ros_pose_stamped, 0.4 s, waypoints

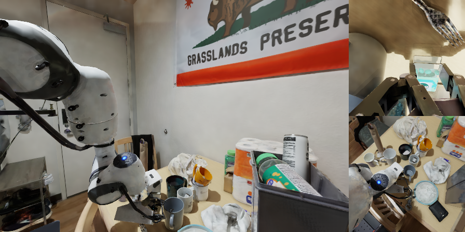R 521 39 37, 38 22 -90, -62 78 -7, 39. Camera 248 -463 534, 62 77 -12, 78 -63 0
pose: {position: {x: 0.5207, y: 0.0386, z: 0.0370}, orientation: {x: -0.329, y: 0.917, z: 0.039, w: 0.220}}
gripper: {position: 0.0389}

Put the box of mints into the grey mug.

pose: {position: {x: 0.5012, y: 0.0031, z: 0.1569}, orientation: {x: -0.492, y: 0.857, z: -0.080, w: 0.132}}
gripper: {position: 0.0000}
